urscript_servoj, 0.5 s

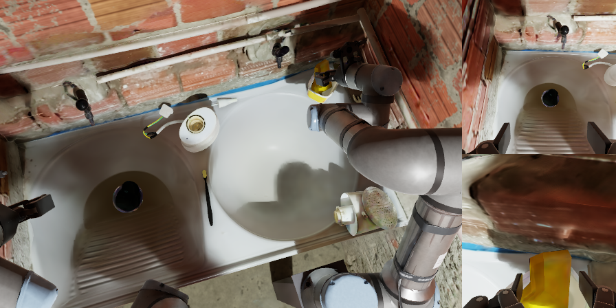R joints -105 -124 -111 0 106 -21, 659 -509 103, 62 11 -78, 19 -98 1, 68. L joints -43 -54 -111 -87 70 42, 372 335 454, 45 -2 -89, 1 -100 2, 88. Camera 118 -20 1201, 30 -9 -95, -28 -96 0
servoj([-1.8301, -2.1618, -1.9299, 0.0074, 1.8442, -0.3727]) # right
rq_move(56) # right
servoj([-0.7590, -0.9373, -1.9411, -1.5127, 1.2266, 0.7386]) # left
rq_move(0) # left

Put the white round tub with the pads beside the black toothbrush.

servoj([-1.8543, -2.0624, -1.9784, -0.0513, 1.8636, -0.4006]) # right
rq_move(10) # right
